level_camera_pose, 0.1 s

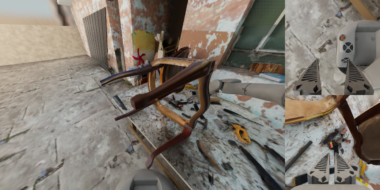R 449 558 656, -12 85 51, 3 -51 86, 21. L -305 895 -56, 0 100 9, 100 0 0, 119. Base. Camera 653, 0 58 81, 100 0 0
R612640414488585551503449586021 L424724236500600509600500500119 B500500500

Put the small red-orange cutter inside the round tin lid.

R614637413488585551503449586022
